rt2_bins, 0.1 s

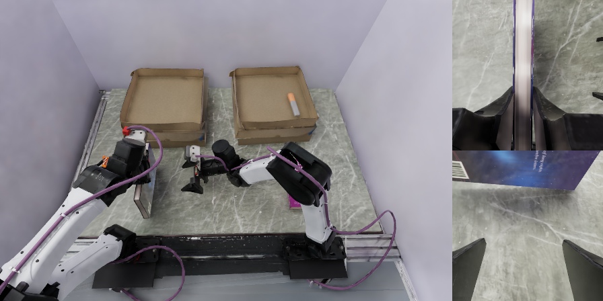R 240 134 69, -5 96 -26, 100 6 0, 87. L 217 255 159, 66 5 -75, 3 -100 -4, 18. Camera -122 7 858, 51 -3 -86, -2 -100 2

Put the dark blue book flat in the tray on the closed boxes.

0 128 128 128 128 128 128 1 133 126 147 120 127 128 255
